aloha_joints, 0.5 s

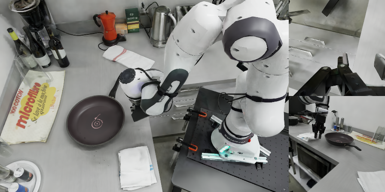R joints 19 13 -14 -145 -16 146 70, 408 6 105, -16 -21 -96, 76 60 -26, 44. Camera 220 507 976, 22 -55 -81, -93 -38 0
[0.331, 0.224, -0.239, -2.532, -0.280, 2.545, 1.230, 0.49]

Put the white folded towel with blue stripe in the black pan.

[0.416, 0.165, -0.147, -2.520, -0.185, 2.463, 1.337, 0.49]
